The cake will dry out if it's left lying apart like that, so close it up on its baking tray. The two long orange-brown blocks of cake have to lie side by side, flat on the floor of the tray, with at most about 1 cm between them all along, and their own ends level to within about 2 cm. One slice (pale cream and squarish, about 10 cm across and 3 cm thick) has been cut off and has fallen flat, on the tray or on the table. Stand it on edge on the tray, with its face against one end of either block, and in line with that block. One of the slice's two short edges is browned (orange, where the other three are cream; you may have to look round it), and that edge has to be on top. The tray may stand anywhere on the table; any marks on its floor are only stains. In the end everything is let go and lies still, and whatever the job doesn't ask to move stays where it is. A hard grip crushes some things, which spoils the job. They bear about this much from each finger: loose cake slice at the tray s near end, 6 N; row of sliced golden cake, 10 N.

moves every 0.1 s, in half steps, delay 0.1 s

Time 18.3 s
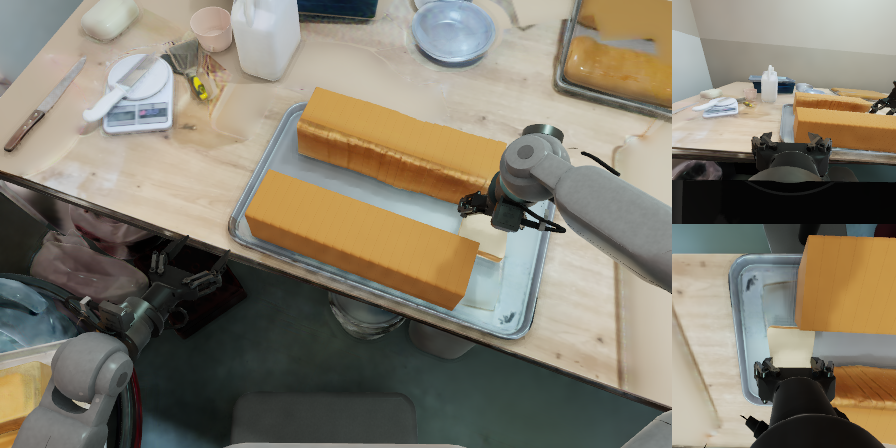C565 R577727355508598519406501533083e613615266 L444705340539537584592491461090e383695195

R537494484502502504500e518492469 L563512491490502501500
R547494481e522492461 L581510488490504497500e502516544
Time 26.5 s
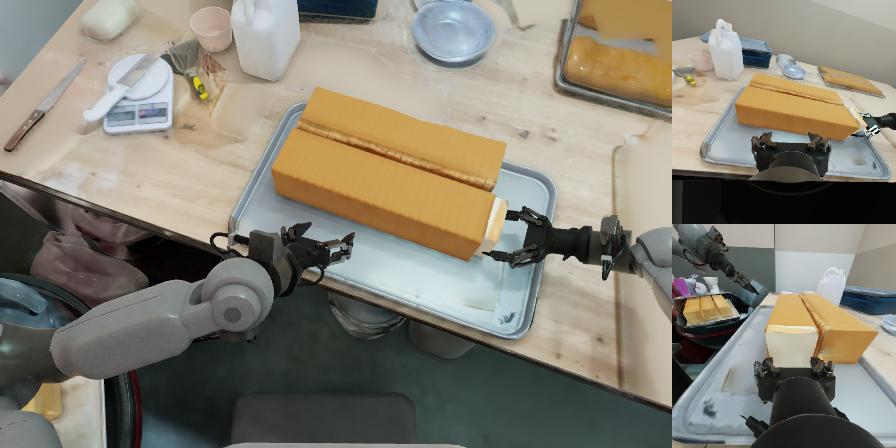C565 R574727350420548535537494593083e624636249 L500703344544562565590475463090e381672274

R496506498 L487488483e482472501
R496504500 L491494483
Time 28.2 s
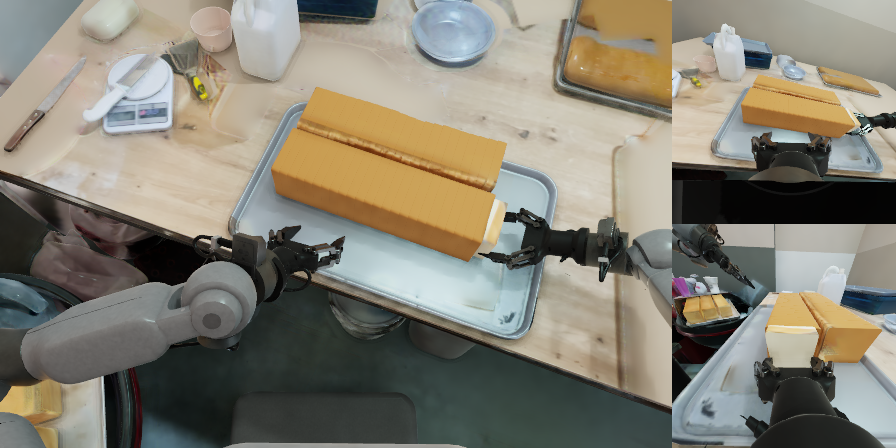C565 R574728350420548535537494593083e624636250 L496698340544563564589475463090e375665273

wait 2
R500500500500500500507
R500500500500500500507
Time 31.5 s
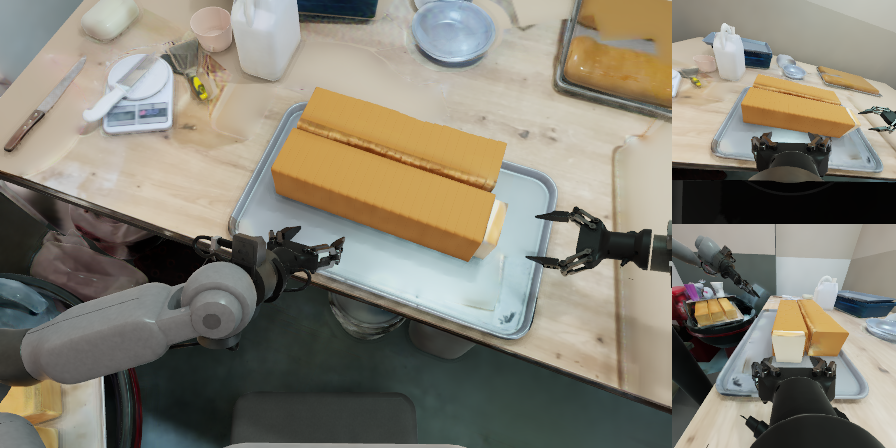C565 R592714342420548535537494593089e627634238 L496698340544563564589475463090e375665273

hold
hold
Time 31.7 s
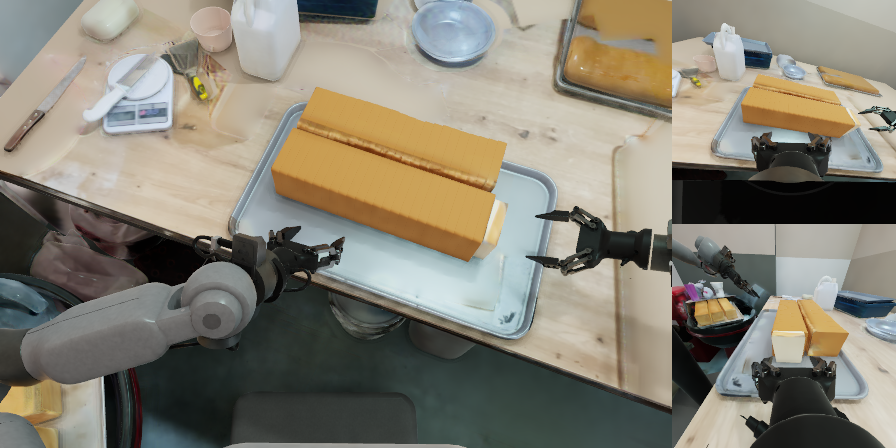C565 R592714343420548535537494593089e627634238 L496698340544563564589475463090e375665273

hold
hold
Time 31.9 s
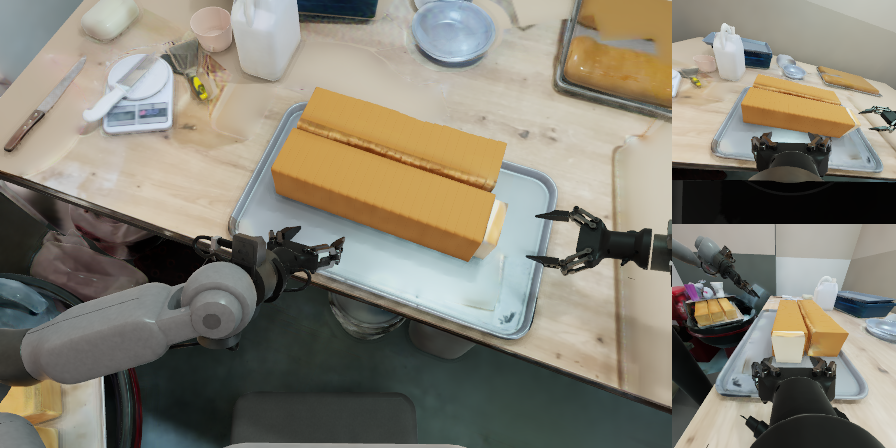C565 R592714343420548535537494593089e627634238 L496698340544563564589475463090e375665273

hold
hold
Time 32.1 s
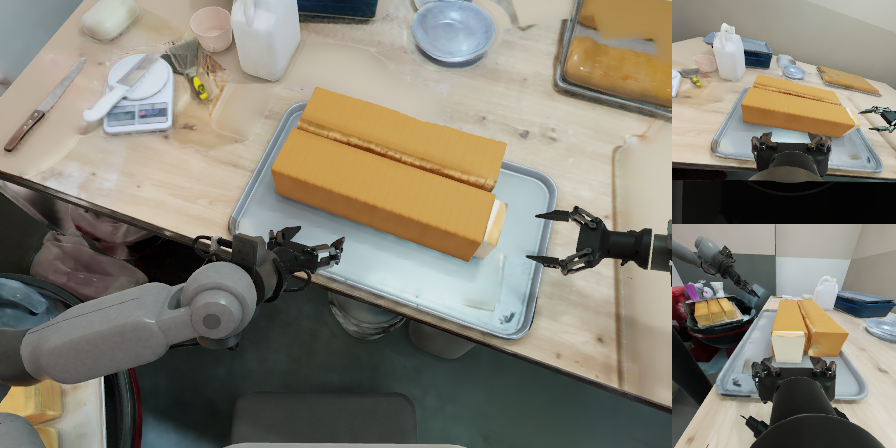C565 R592714343420548535537494593089e627634238 L496698340544563564589475463090e375665273

hold
hold
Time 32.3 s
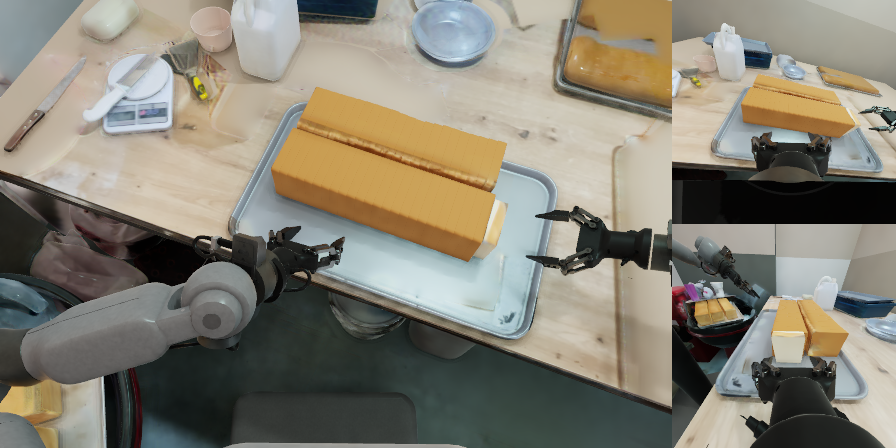C565 R592714343420548535537494593089e627634238 L496698340544563564589475463090e375665273

done
